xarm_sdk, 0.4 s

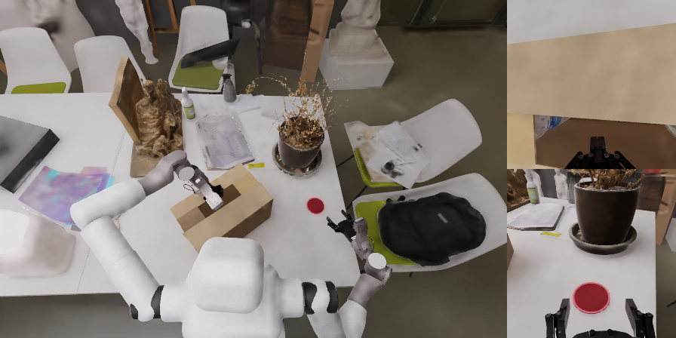R 364 -437 130, 89 37 -27, 38 -92 -1, 70. L 409 72 214, -12 -41 -90, -57 77 -27, 0. Camera -95 -42 1305, 52 -2 -86, -3 -100 1
right.set_servo_cartesian([364.0, -436.5, 130.0, -178.6, -74.3, 21.2])
right.set_gripper_position(850)
left.set_servo_cartesian([409.1, 71.8, 213.7, -163.3, -19.2, -149.1])
left.set_gripper_position(0)

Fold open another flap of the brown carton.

left.set_servo_cartesian([390.2, 53.4, 197.7, -164.0, -19.4, -149.2])
